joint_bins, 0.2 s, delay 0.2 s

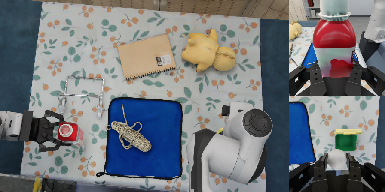R joints -13 -33 1 -164 0 129 -58, 317 -319 210, -2 0 -100, 1 -100 0, 38. L joints 36 -10 -6 -163 -56 99 112, 279 185 184, 3 -92 -40, -100 -3 -1, 47. Camera 158 -77 1356, 23 3 -97, 13 -99 0

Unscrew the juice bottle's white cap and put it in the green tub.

124 133 124 124 125 137 123 1 136 136 136 129 143 128 136 23
